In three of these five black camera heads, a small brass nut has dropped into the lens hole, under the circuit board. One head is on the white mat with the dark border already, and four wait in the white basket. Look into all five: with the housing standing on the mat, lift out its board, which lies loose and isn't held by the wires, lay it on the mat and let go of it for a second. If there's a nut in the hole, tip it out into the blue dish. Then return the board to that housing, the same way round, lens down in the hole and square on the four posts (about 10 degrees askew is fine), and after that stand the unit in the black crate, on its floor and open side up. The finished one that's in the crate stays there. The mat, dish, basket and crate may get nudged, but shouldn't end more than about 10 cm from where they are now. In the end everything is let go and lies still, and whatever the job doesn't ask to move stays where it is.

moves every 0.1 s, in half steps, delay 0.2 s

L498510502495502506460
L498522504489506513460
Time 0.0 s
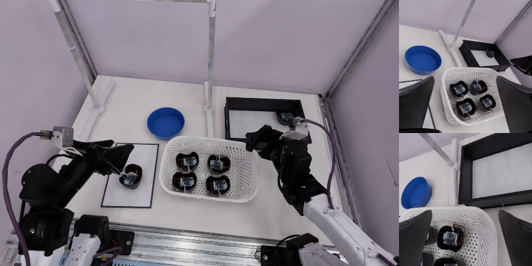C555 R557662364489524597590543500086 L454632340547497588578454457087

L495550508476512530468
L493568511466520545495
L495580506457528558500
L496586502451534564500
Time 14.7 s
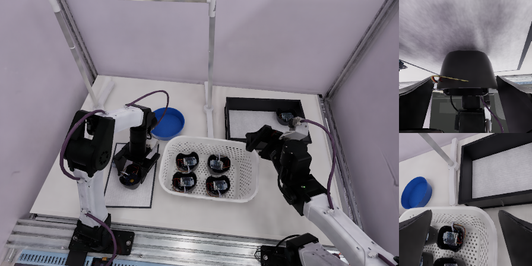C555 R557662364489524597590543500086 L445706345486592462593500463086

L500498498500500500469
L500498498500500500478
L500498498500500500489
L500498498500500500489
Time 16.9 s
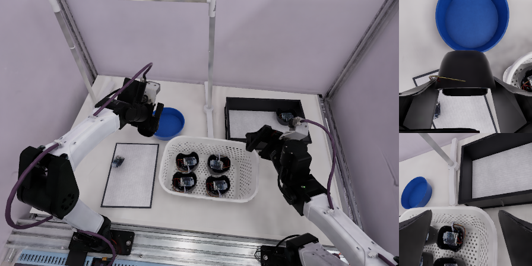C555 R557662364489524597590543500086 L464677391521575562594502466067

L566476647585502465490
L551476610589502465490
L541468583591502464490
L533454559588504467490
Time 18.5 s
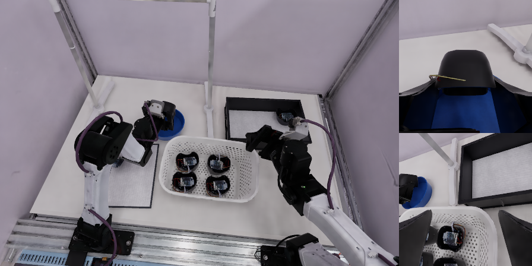C555 R557662364489524597590543500086 L474689417532497595595500468067

L504468496518504495490
L504472496516504495490
L502478496512502497490
L500482498510502497490
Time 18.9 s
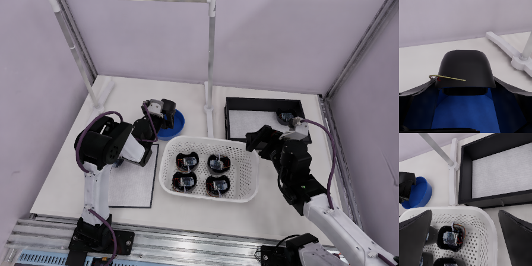C555 R557662364489524597590543500086 L475687417533492594594500467067

L498486500508500497490
L498490500
L498492500
L498490500
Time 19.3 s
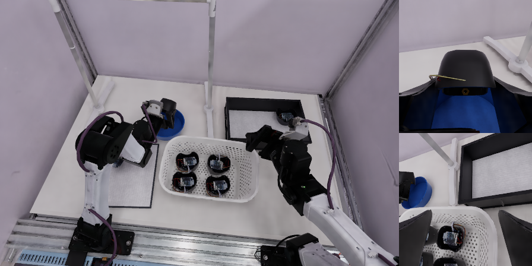C555 R557662364489524597590543500086 L475686416534490593594500466067

L496486502
L498486502
L498488502
L498488500
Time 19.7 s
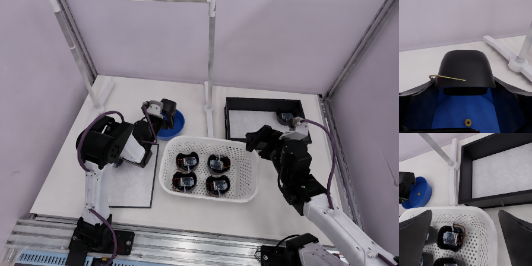C555 R557662364489524597590543500086 L475686416534490593594500466067

L496488502
L496488502
L496486496494500502490
L495484490486500505490
L490480475461498515490
L487480461438498523490
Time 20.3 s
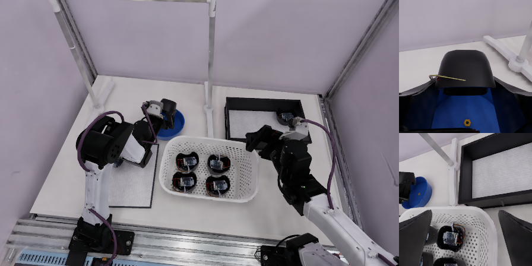C555 R557662364489524597590543500086 L475686416534490593594500466067

L477498444412494531490
L472532426395492537490
L462582403375482538490
L453600373361472540490
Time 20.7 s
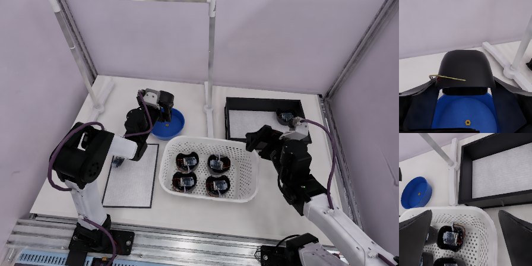C555 R557662364489524597590543500086 L473670413534500594594500466067

L440588336354460536490
L426564305352450532490
L412548281350440528490
L400546257344434527490
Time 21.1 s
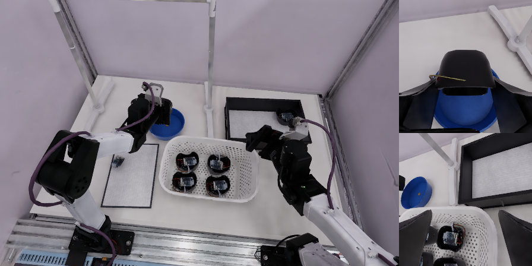C555 R557662364489524597590543500086 L472679407527536589596497472067

L388548234337428524490
L380546215331426520490
L377542197327426514490
L374532185322424509490
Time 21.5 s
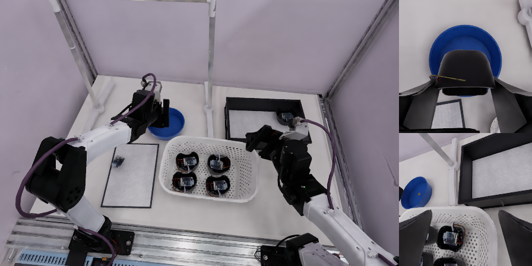C555 R557662364489524597590543500086 L468683397515565575599492488067

L371536182320432503490
L375544179315440497490
L389558198321452493490
L413570220328466488490
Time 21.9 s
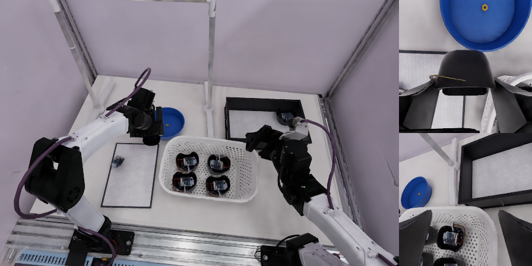C555 R557662364489524597590543500086 L459688378505590544599490510067

L447564270357480488490
L479538325393492489490
L497500370429502494490
L501476394450504496490
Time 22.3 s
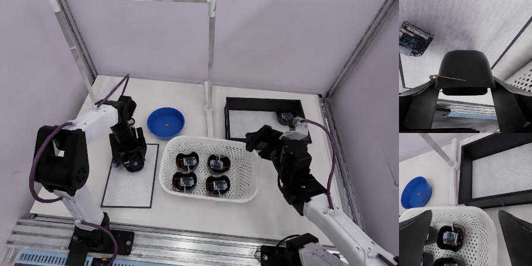C555 R557662364489524597590543500086 L447702357507599491595496531067

L496470402454504500490
L494470402456504502490
L492470402456504502490
L490472402456504502490
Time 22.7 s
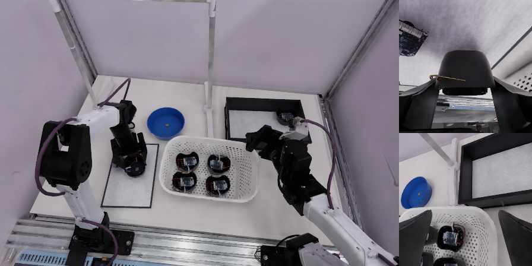C555 R557662364489524597590543500086 L448703356510599488595494531067

L490472404456504504490
L489472411460504503490
L490474423464504505490
L490476431468502505490
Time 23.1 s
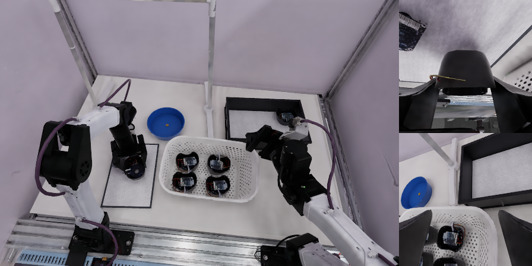C555 R557662364489524597590543500086 L448702352511598483595495530067

L491478441472502504490
L492480451476500504490
L493484458480500504490
L495486468484500503490
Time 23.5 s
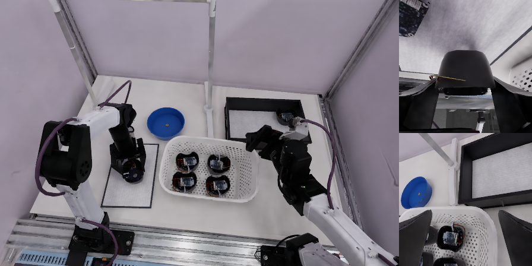C555 R557662364489524597590543500086 L448701347510596476595498530067

L496490478490500503490
L497492486494500502490
L498496494
hold
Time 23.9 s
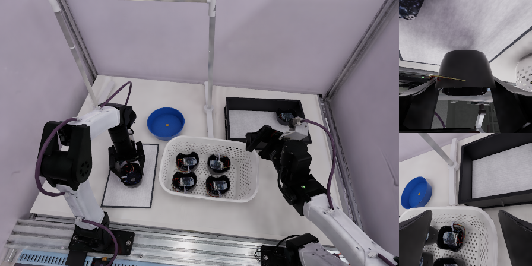C555 R557662364489524597590543500086 L447699343509595469596501529067

hold
L500500504
L500500504
L500500504
L498500504
L498500504
L500500504
L500500504
L498502504
L498502504
L498502504
L500510504496500498490
L500520504492500497490
L500530504488500495490
L500542504481500494490
L500544504485500493490
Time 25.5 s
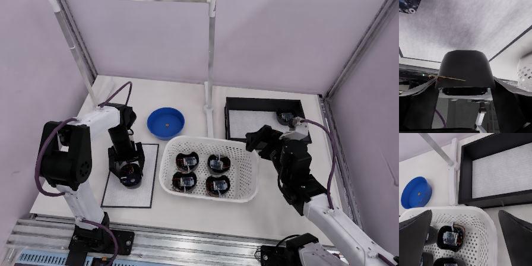C555 R557662364489524597590543500086 L447700343509594468596501529067

L503538508491500493490
L503522510498500494490
L502516506498500494490
L502512502496500494490
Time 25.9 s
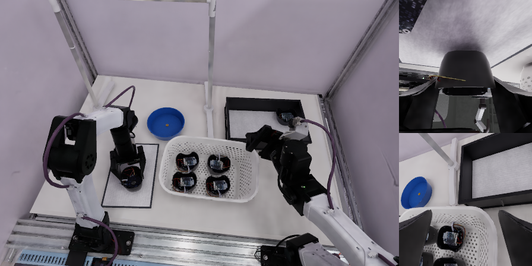C555 R557662364489524597590543500086 L447704343509593464596503529067

L502512500494500495490
L502512498494500495490
L502512498494500495490
L502510500496500494490
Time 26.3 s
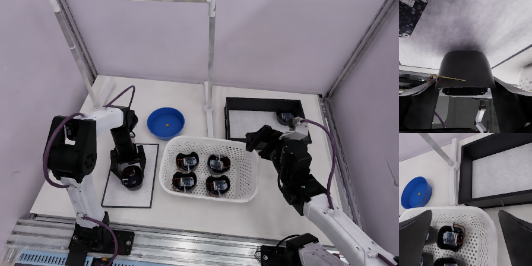C555 R557662364489524597590543500086 L447705343509593464596502529067

L500506500
hold
L502502502500500500518
L502502500500500500518
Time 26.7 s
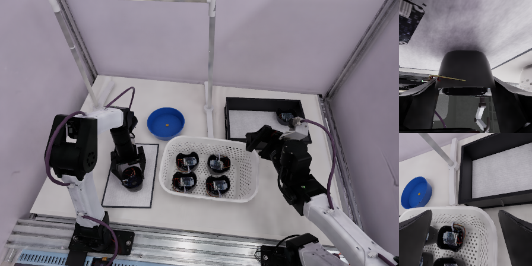C555 R557662364489524597590543500086 L447706343511592462596501529067

L502500500500500500516
L500500502
hold
hold
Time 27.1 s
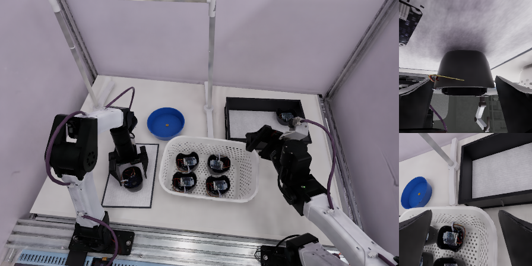C555 R557662364489524597590543500086 L448706343511592462596500529084

hold
L500490502504500504500
L498478502510500505500
L498456502521500508500
L496432504531498511500
L493412507549502516476
L488406505558504521476
L467434517558522521483
L451464538556538521500
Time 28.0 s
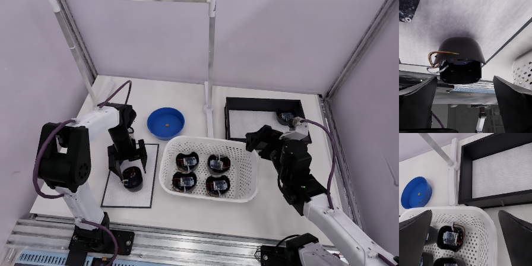C555 R557662364489524597590543500086 L448695346509598482596496528061

L433498562554554518500
L426514576553566514500
L423514591559572507500
L424506601562576503500
